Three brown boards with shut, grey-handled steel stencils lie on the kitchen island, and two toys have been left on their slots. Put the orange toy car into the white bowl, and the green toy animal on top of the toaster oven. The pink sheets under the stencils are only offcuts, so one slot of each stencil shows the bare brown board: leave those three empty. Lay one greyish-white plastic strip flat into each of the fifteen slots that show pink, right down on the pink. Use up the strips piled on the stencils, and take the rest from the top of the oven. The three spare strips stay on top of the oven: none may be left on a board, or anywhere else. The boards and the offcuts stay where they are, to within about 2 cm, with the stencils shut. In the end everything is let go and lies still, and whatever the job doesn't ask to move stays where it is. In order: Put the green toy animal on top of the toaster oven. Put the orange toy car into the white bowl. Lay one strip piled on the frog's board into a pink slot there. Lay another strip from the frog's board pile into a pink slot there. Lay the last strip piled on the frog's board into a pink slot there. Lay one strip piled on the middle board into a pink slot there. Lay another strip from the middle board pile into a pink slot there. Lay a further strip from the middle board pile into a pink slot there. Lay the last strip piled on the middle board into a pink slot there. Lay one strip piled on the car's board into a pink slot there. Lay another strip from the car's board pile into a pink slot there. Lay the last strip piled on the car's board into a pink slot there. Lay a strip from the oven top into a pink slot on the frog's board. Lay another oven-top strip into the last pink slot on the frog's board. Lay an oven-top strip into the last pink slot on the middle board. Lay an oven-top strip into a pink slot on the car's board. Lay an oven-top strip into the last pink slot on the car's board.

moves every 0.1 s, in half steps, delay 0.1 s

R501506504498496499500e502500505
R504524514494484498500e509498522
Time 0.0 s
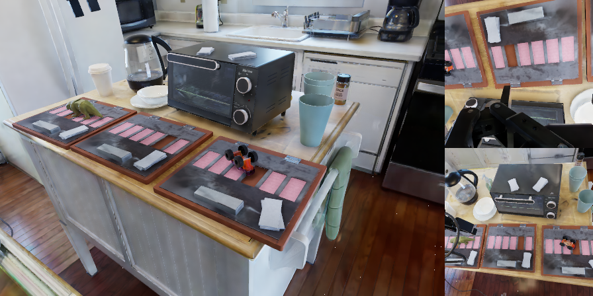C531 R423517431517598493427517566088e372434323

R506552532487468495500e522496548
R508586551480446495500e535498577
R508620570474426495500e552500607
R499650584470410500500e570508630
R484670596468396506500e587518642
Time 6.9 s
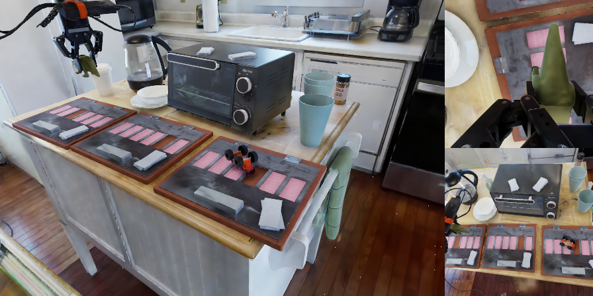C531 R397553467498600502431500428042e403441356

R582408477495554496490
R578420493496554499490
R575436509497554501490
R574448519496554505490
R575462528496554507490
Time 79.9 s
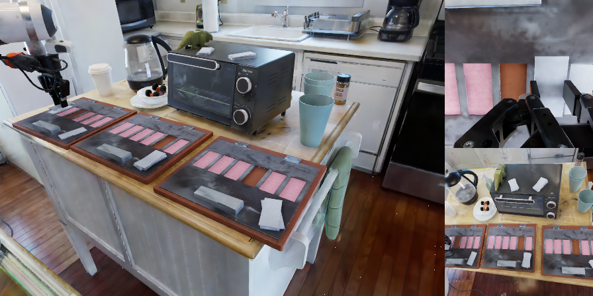C531 R357589479496600501414496550033e400460385

R512532525497506490490
R516534520497506490490
R518536517498506489490
R516534516498506489490
R514530515498506489490
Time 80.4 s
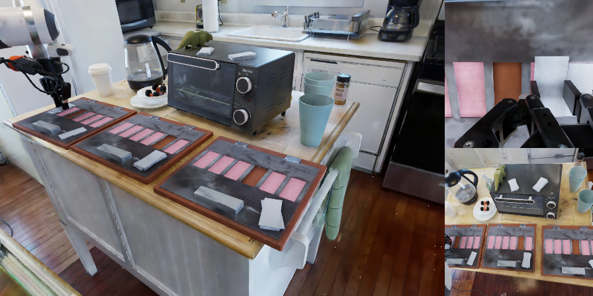C531 R356592480496600500414496551033e400463388

R514524515499506491490
R516520516499506491490
R518518517499506491490
R516516516499506491490
R516518516499506491490
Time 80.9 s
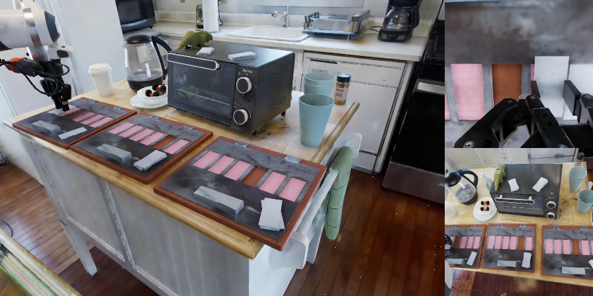C531 R356593480496600500414496551033e399464389

R513516513499504491490
R508512507498502493490
R503506503
hold
hold
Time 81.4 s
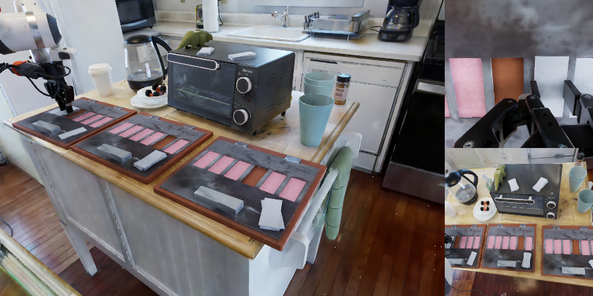C531 R358596482500600500415500553033e399466391

R503496499
R503498497
R501498496
R501498496
R501498496
R501498496
hold
R501498496
R501500498500500500514
R501502498500500500511
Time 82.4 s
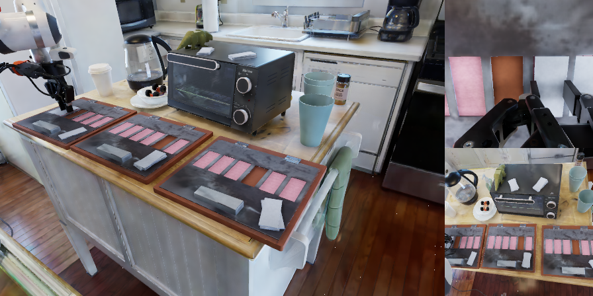C531 R358596483500600500415500553033e398466391

R501502498500500500511
R501502498500500500506
hold
hold
hold
R501502498500500500484
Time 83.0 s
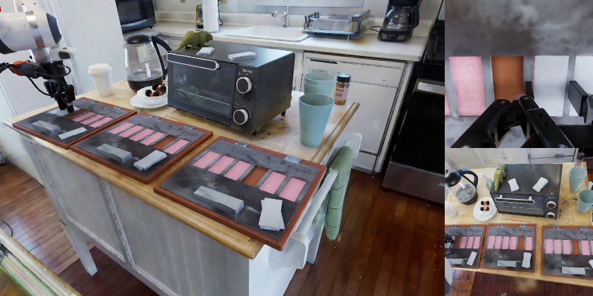C531 R358596483500600500415500553044e398466391

R498504499500500500484
R498504499500500500487
hold
hold
hold
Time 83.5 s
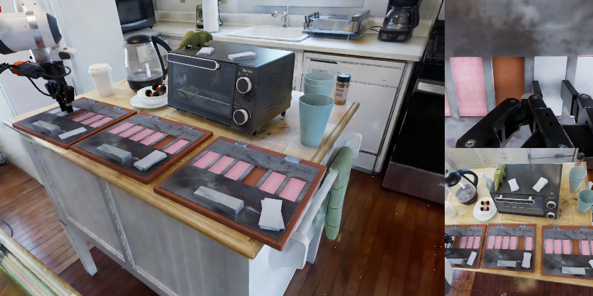C531 R358596482500600499415501553029e398466391

hold
R501486498500500500524
R501470496500500500524
R515456474500504500521
R528444450500508500513
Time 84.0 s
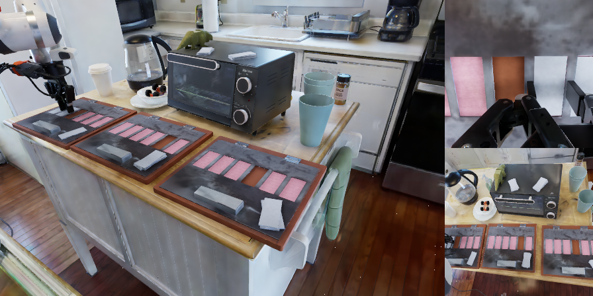C531 R359595482501600500415501553045e399466390

R527450446499508502500
R535458428499510502500
R539468416501512504500
R542478407501514504500
R547482400501516504500
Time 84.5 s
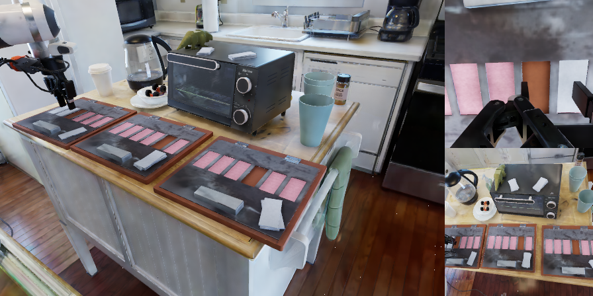C531 R365590474502600499417502556053e400458383

R548482398501516504500
R548480398503516503500
R547480400503516503500
R547480400504516501500
R546484404504514501500
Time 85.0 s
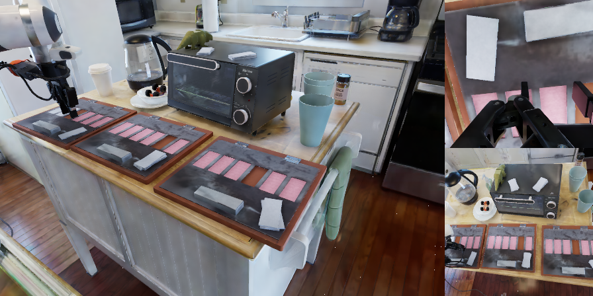C531 R374591458501600498423502563053e401450373

R541486412504512501500
R533488429504508501500
R525496445504504501500
R517502462
R510508472
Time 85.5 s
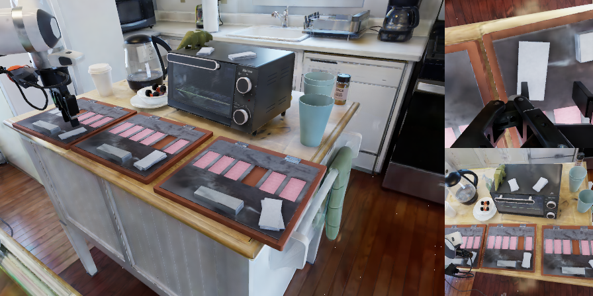C531 R382591444501600498428502569053e399444364

R509508480
R510506484
R511502491
R510504497
R508506503506498500500
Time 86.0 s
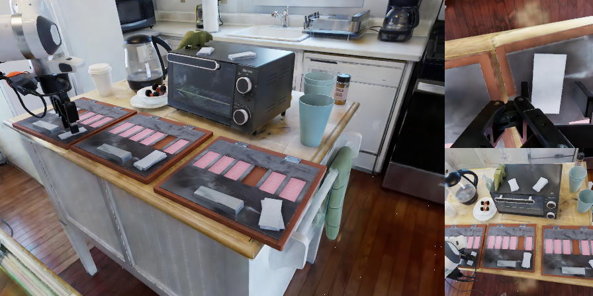C531 R383594440500600498428502570053e399444364

R504510506
R500510506
R494508506
R489506509
R489502509
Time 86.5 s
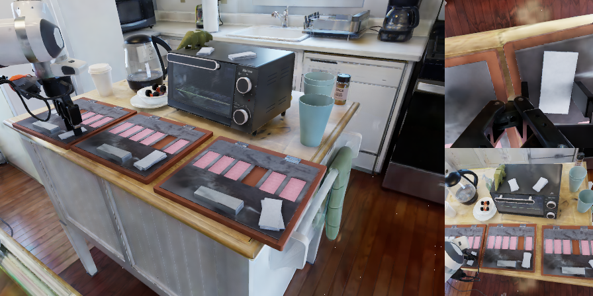C531 R385596439501600499428502569053e400444364

R488502511
R490500509
R490500509
R491500508
R494502504
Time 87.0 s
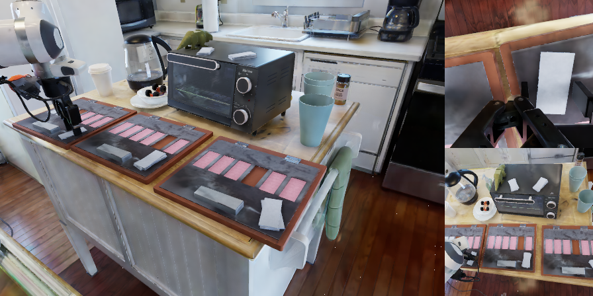C531 R384596440500600500428501569053e400444364

R497502503
hold
hold
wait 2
R500500500500504500493
R500500500500508500493
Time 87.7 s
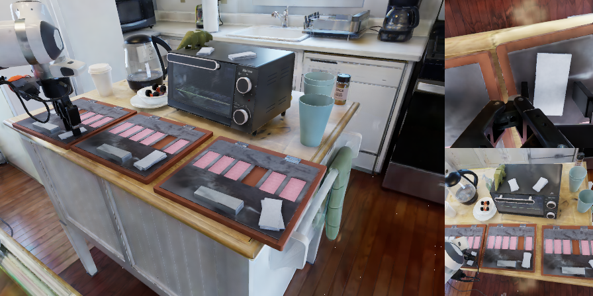C531 R384596440500600500428500569053e400445365

R500500500500508500477
R498500499498506499481
R498500499498502499484
R498500499500502500491
hold
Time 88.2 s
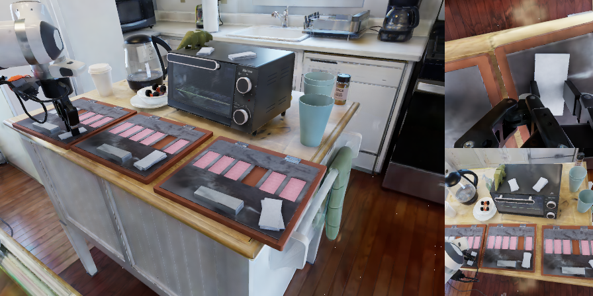C531 R384596440500600500430500572033e400445365

hold
R500486500498498499467
R500474500498496499467
R496454524498490499467
R495438545498484499490
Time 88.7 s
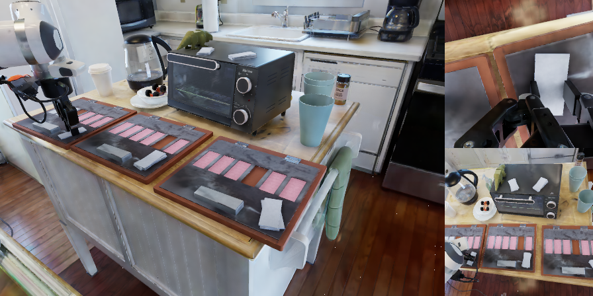C531 R383596440500600500430499572033e400445365

R495440570498480499490
R495450583498478499490
R496468560497482501490
R490486566495482502490
R484500573495480502490
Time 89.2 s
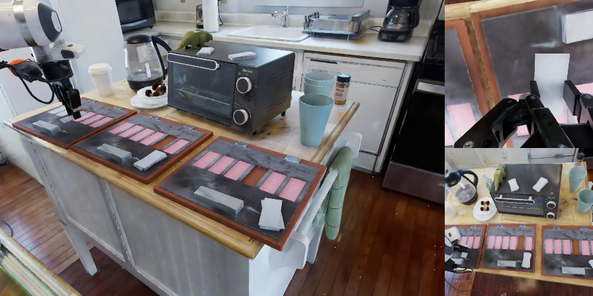C531 R382587452501600502424500565033e399445365

R482508585495478502490
R486514584495478502490
R491518575495480502490
R499516552495484502490
R503522541495488502490
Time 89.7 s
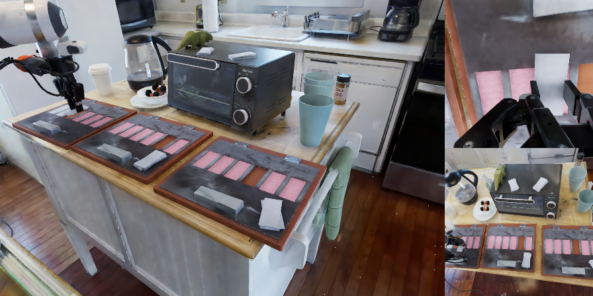C531 R378588464501600502419499558033e402450373

R504524531496488501490
R505524527496488501490
R504522525496490499490
R505518523496490499490
R506514519496492499490
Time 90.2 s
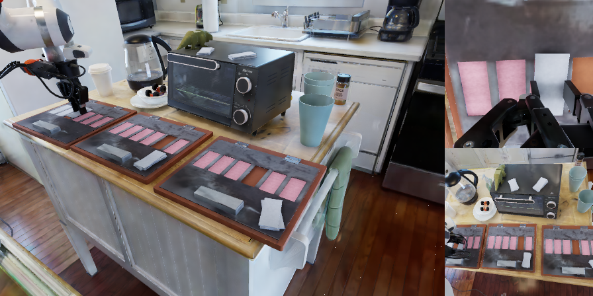C531 R377592469500600501416499555033e404455378

R506512513496492499490
R508514509496494499490
R508514507496494499490
R511510506
R510506508
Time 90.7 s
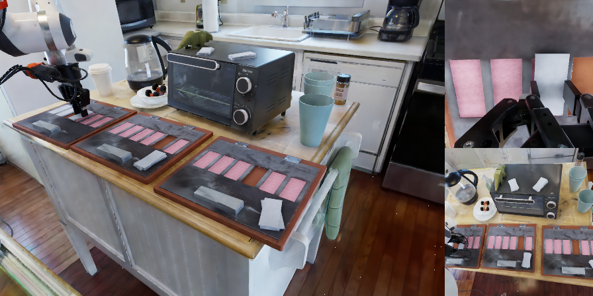C531 R377595470500600501416499554033e405457380

R510502508
R508500507
R508498507
R509498505
R507498504
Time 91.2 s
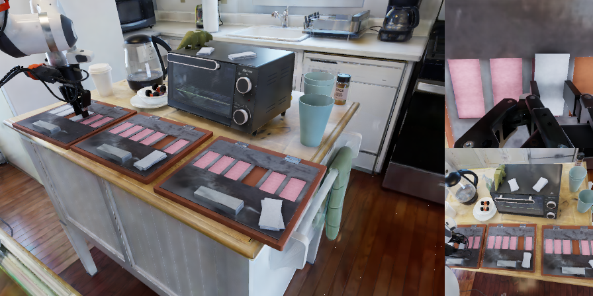C531 R377596471500600500415500553033e405458381

R506500502
hold
hold
hold
hold
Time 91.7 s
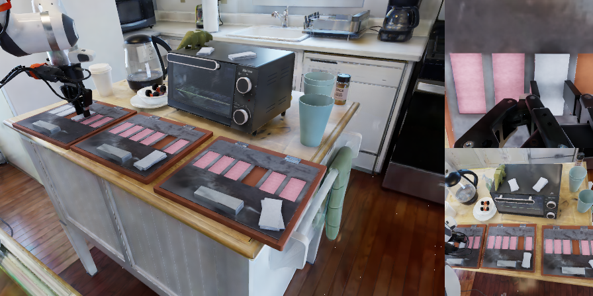C531 R378596471500600499415501552033e405459382

hold
R502500501
R502502501
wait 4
R502500501502500501514
R500500500502500501511
R500500500502500501511
R500500500502500501506
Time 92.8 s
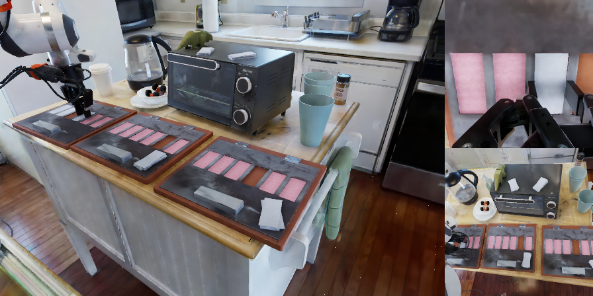C531 R378596471500600499414501552042e406459382

hold
hold
R500500500502500501485
R500500500502500501485
R501502498502500501488
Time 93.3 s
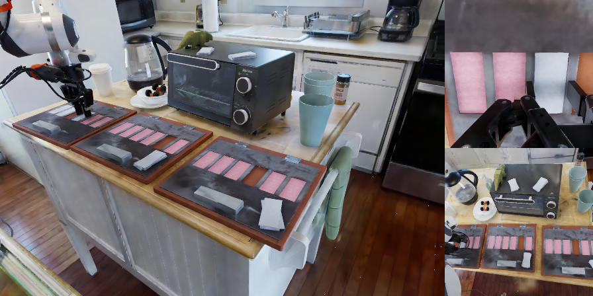C531 R379596471501600500414501552038e406459382

R499502497
R499502496
R498502495
R499500496
hold
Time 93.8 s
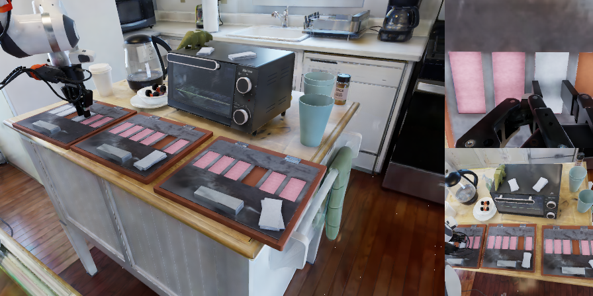C531 R378596471500600500414500552029e406459382

hold
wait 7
R501486496498502499537
R501474496498502499537
R518456483498502499534
R534438469498502499526
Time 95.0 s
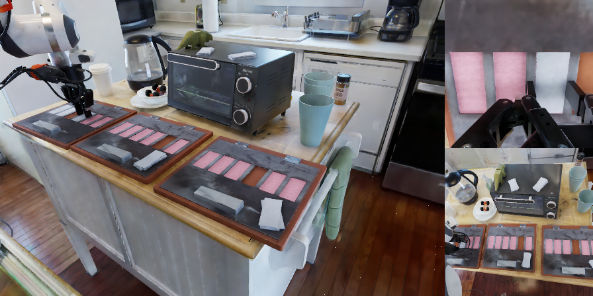C531 R379596471500600501415500552045e406458381

R553440450498504499517
R568448437496504499508
R550464447
R548476447
R547482449
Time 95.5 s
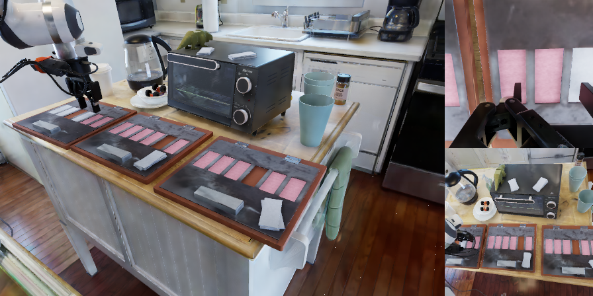C531 R390589464501600500416501555067e407452372

R555484445501502503500
R564484442
R569482441501504503500
R569482441
R568480443502502501500
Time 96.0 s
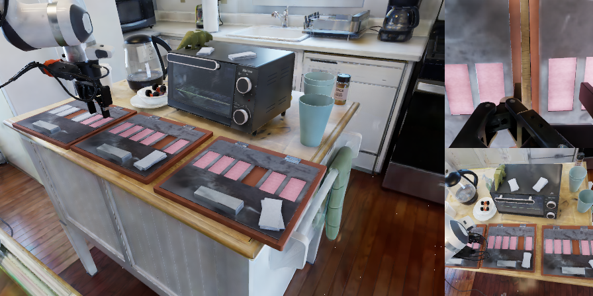C531 R402590453500600499417501556067e408447365

R566480444502502501500
R566480444
R567480447502502501500
R567480447504502499500
R568480449504502499500
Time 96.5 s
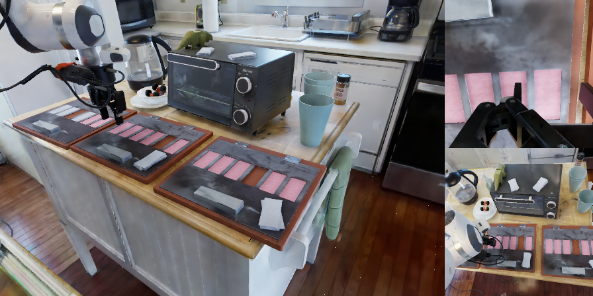C531 R417589440500600498419501559067e408444357

R568480449504502499500
R568480449503502499500
R569482452
R571482452503502499500
R567484458
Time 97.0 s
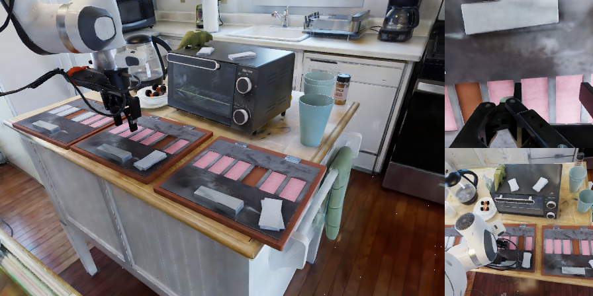C531 R430589428500600498421501561067e407441351

R561484464
R552486471
R534486488
R528486493
R524488498
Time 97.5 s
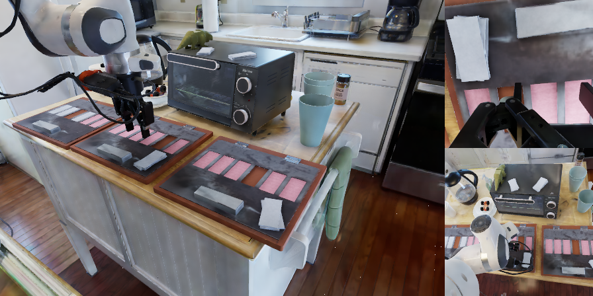C531 R440589420500600498422501562067e408440348

R526488498
R526490498
R523490500
R520490503
R517494506
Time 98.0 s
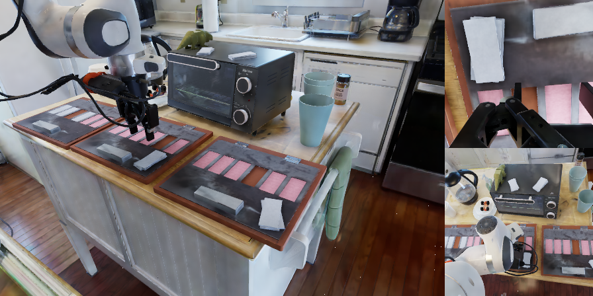C531 R444590417500600498422501562067e408440347

R514500509
R511500512
R510500514
R509498518
R506498519
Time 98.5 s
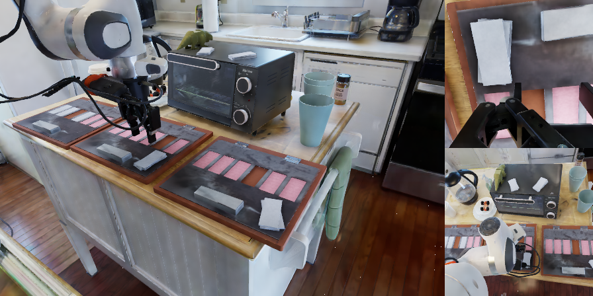C531 R445590415500600498422501563067e408440346

R506496521
R506496521
R504498518
R505498516
R504498514
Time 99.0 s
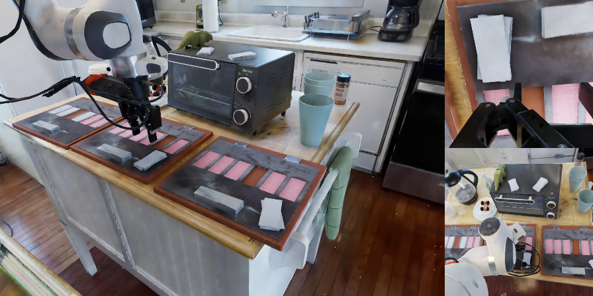C531 R446590416501600499421501562067e408440346

R503500510
R502500505
hold
hold
hold
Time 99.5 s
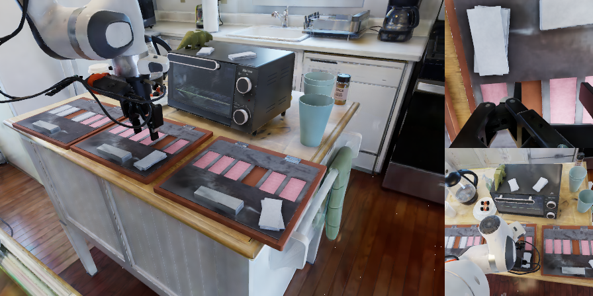C531 R446590418500600500421500561067e409440347

hold
hold
hold
hold
hold
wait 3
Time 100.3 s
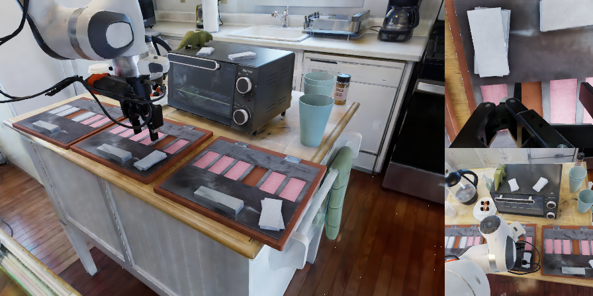C531 R446590417500600500421500561067e410441347

hold
R501498492500498500492
R503498484500496500492
R511498462500492500494
R518498441500492500500
R521500420500492500500
R521498414501494498500
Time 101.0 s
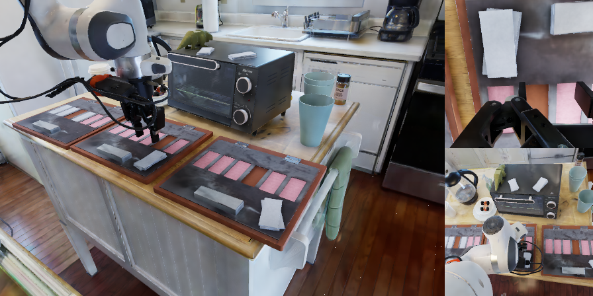C531 R448590414499600499418500558058e409440346

R515498420
R506494445503498497500
R504500457506496496500
R502502465506496496500
R503506467506496496500
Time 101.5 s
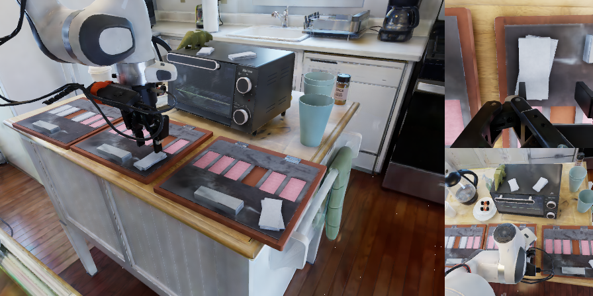C531 R452591403498600498417500555058e407439343

R502508469
R503506472
R505506474
R503510480
R503514484
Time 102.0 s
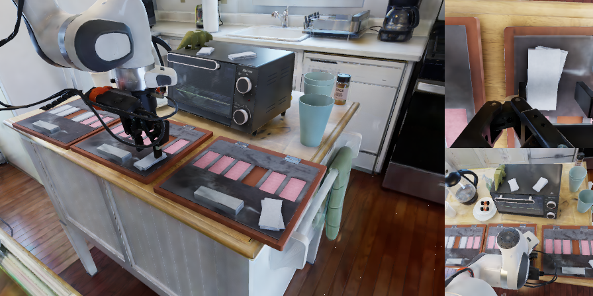C531 R452592400498600498416499554058e407439342

R502516488
R498514493
R496512499
R493510502
R493508502
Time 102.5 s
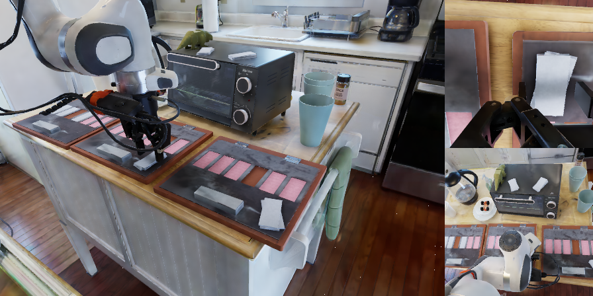C531 R453594397499600498415500553058e408439342

R493508502
R494508500
R496506499
hold
hold
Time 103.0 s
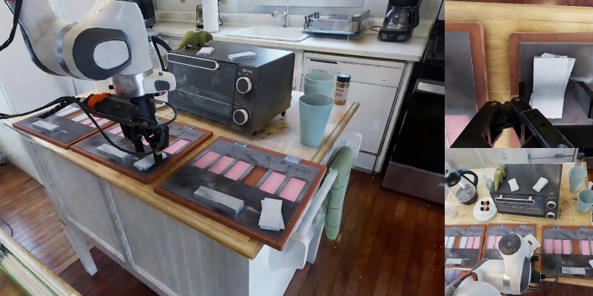C531 R452595398500600500416500554058e409439342

hold
hold
R500498500498498499471
R498498499498498499471
R498498499500500500473
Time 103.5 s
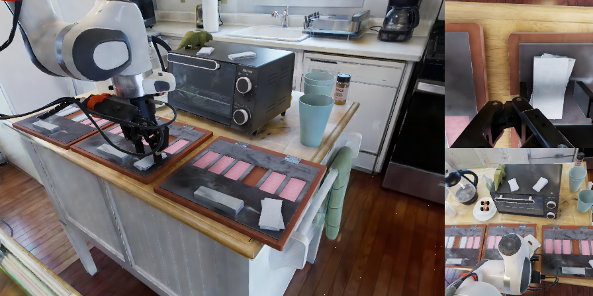C531 R452595398500600500416500554051e409439342

R498498499500500500483
R500498500500500500492
hold
hold
R497482501499500502467
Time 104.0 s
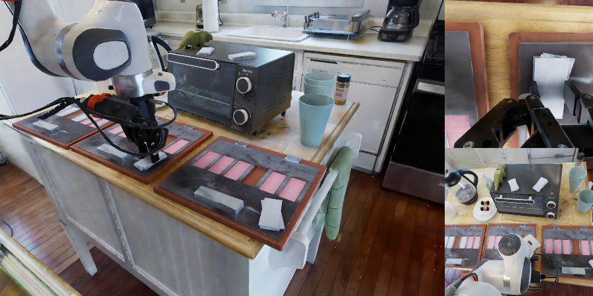C531 R452595398500600500416500554034e409439342

R494464504499500502467
R482452528497500501467
R472444543
R477454537494496498490
R471464549
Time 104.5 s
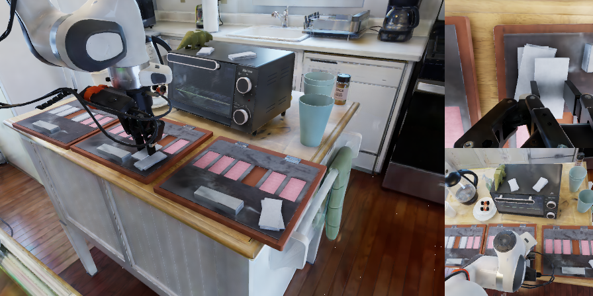C531 R449591402500600502416499555034e405438343

R465474560
R456482574
R450486584
R450492591
R449496593
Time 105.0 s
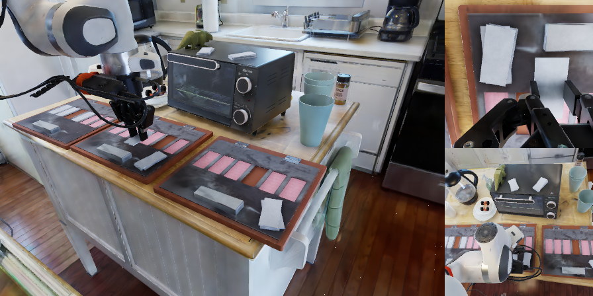C531 R442587414502600501416501554034e401437345

R451500593
R451502593
R454508592
R460512586496502505490
R472512569
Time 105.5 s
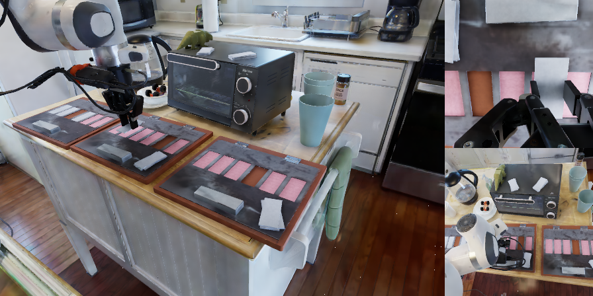C531 R432586429502600501415501553034e405440350

R482522553
R491528539
R495532532
R497530528
R498526525
